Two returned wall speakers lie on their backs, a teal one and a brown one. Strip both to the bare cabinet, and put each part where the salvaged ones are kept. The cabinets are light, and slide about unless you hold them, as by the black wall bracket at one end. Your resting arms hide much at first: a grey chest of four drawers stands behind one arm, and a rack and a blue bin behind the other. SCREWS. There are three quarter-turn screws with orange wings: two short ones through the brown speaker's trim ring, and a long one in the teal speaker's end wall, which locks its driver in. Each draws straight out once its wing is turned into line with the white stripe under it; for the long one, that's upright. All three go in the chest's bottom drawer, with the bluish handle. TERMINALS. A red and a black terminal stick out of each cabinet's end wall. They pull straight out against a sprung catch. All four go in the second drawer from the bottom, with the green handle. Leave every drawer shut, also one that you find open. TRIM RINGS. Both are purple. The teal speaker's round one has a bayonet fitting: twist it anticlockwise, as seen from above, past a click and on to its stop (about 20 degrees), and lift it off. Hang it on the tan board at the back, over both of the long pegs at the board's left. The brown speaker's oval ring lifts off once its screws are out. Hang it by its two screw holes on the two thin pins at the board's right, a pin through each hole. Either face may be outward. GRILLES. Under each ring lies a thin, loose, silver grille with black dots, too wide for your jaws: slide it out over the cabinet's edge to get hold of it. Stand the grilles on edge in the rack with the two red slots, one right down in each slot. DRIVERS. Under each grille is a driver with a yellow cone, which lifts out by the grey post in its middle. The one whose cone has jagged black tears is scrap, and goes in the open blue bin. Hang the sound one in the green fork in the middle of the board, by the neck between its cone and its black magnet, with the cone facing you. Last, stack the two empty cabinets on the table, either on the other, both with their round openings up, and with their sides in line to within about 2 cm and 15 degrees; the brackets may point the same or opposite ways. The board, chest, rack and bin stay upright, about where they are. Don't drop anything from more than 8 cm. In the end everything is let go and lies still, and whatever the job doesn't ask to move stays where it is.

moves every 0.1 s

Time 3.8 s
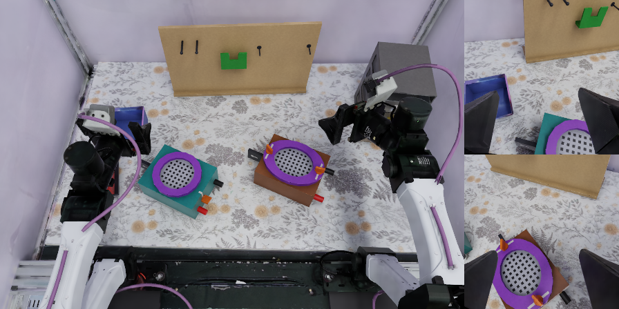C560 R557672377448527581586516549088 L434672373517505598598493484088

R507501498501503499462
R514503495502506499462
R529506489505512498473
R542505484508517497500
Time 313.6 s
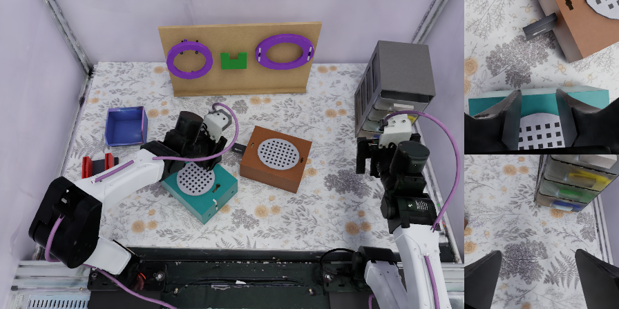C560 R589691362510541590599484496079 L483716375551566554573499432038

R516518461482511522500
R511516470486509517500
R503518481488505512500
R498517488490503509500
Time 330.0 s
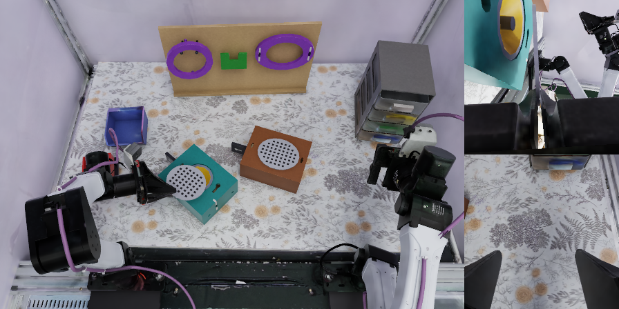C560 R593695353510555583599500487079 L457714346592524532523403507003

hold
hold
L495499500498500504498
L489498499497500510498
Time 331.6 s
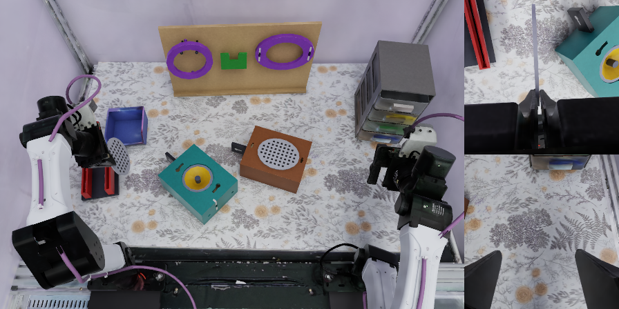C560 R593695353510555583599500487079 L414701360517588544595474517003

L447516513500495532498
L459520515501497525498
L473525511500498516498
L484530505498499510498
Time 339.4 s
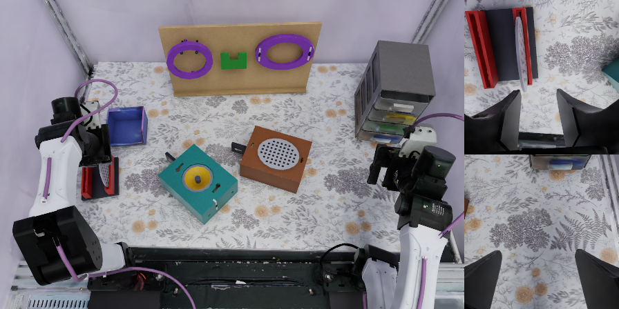C560 R593695353510555583599500487079 L408708365495589545599499514040

L571491521508503499500
L578493524510503498500
L580496526510502498500
L580497528511501498500
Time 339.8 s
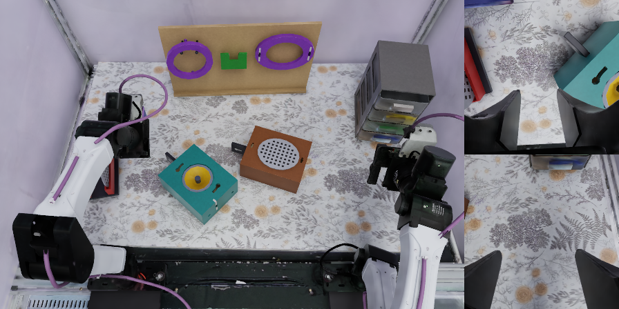C560 R593695353510555583599500487079 L435707370502586551600497501040

L580499531510501498500
L580499534510501498500
L581493537512501497500
L583489539514502497500
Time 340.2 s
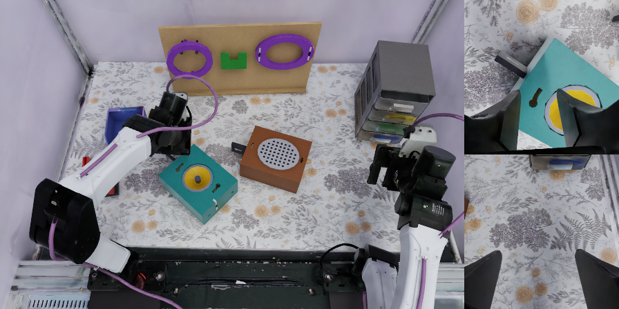C560 R593695353510555583599500487079 L461711377508584554600497491040

L584488538514502497500
L585490537513503497500
L585491536512503497500
L584492534512504497500
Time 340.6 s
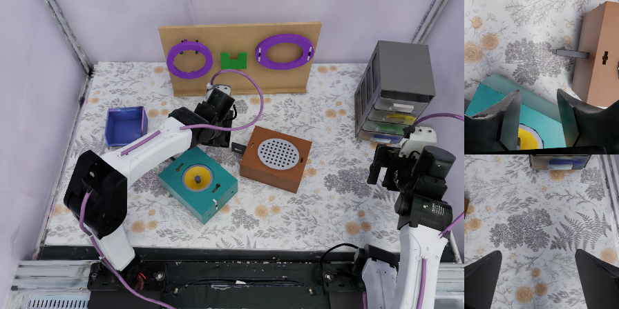C560 R593695353510555583599500487079 L487711386514579560598497481040

L584492533512505498500
L585492531511505498500
L583492530511505498500
L581494528510505498500
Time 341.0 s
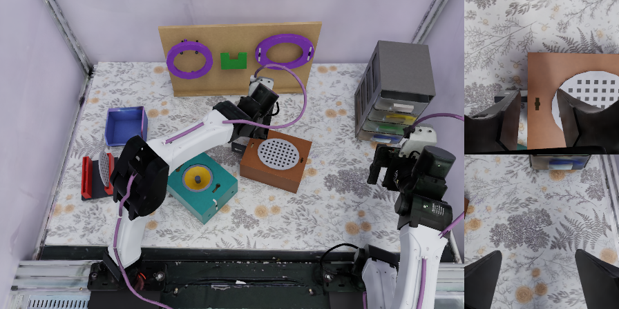C560 R593695353510555583599500487079 L515712395522573565596497472040

L569495523509504499500
L559496519508503499500
L539502509506502501500
L525507501504502502500
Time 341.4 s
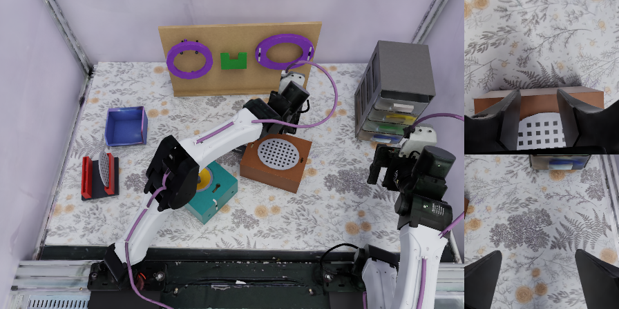C560 R593695353510555583599500487079 L533713401527568568594496466040

L510511493503500502500
L505510492
L503507494503499501500
L503498497503499500500
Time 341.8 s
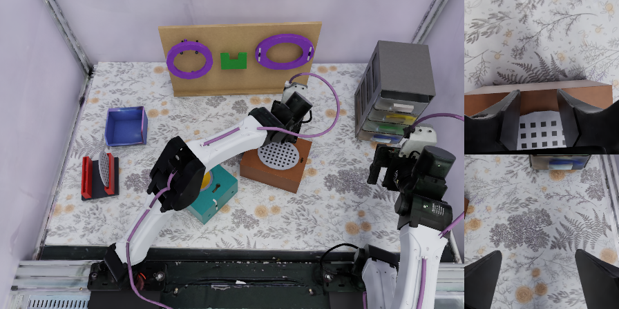C560 R593695353510555583599500487079 L534720398525570567594499465040

L506486502505499497500
L505484503505498497500
L504485502504498498500
L503486501504498498500
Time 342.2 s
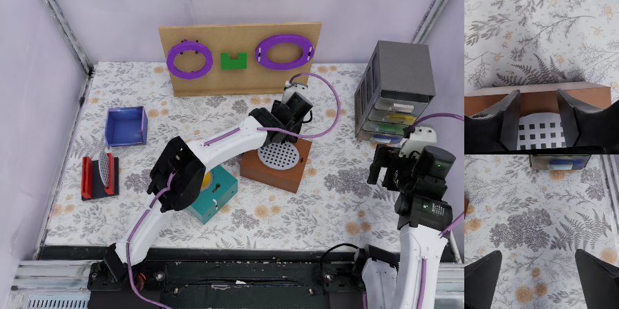C560 R593695353510555583599500487079 L534719398525569568594499465040

L504487501503499498500
L504487500503499498500
L503488501502500498500
L502489502
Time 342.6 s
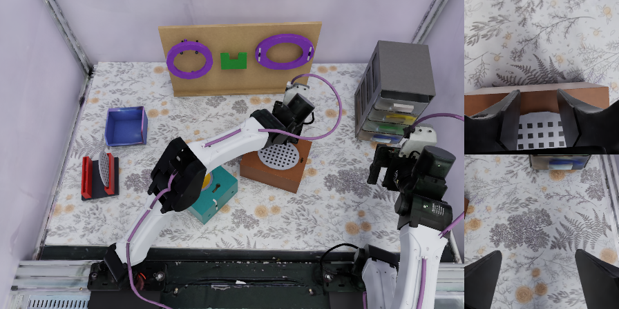C560 R593695353510555583599500487079 L535719398525568569594500466040

L502489502
L501490502
L501491502
L500493501
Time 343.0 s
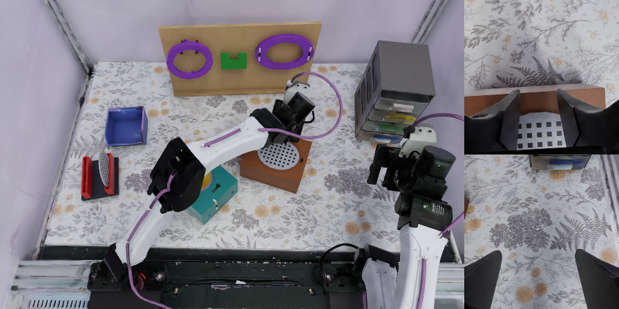C560 R593695353510555583599500487079 L535717398526567569594499466040

L500496501
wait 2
L500502499
L500502499
L500502499
L500502499
L501502499
hold
L500502499
hold
L497506496
L495509493500499500500
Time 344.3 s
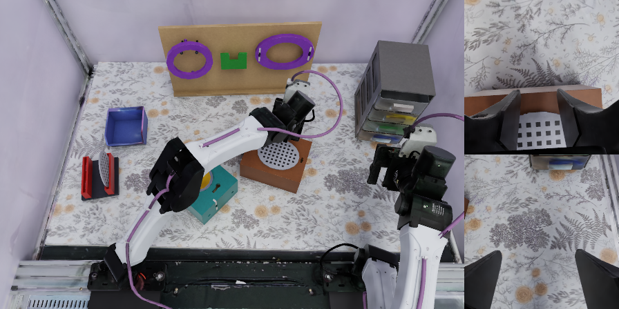C560 R593695353510555583599500487079 L535716398526567570594499466040

L493513491
L492515490
L495513491
L496512491
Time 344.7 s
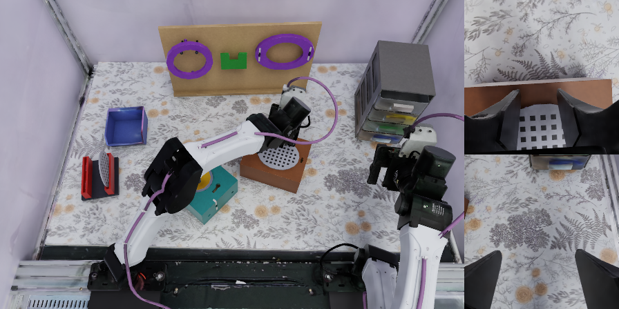C560 R593695353510555583599500487079 L533720396526567569594499466040

L498508494
L498505496
L498503498
L497504498
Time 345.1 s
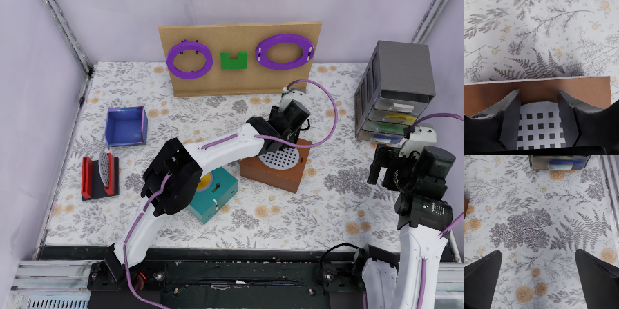C560 R593695353510555583599500487079 L533720395527566570594498466040

L496505498
L496505498
L496505498
L498503499
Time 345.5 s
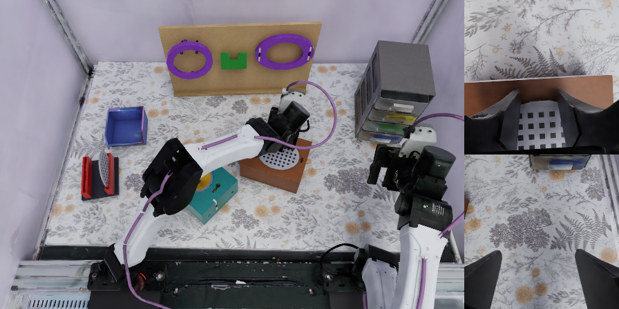C560 R593695353510555583599500487079 L533721394526566570594498466040

L498502499
L499502499
L499502500
L499502500
L499502500
L499502500
L499502500
L499502499
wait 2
L497501493
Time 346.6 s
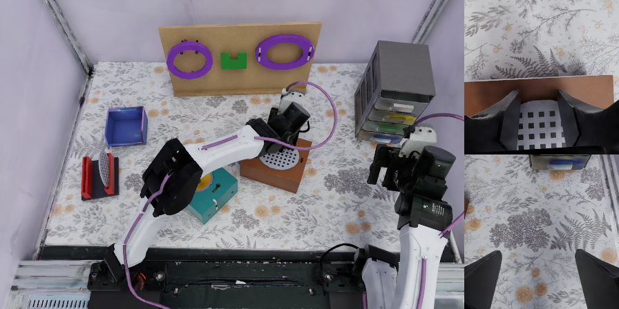C560 R593695353510555583599500487079 L533721394526566570594498467040

L495500486
L492501479
L492501474
L493503474
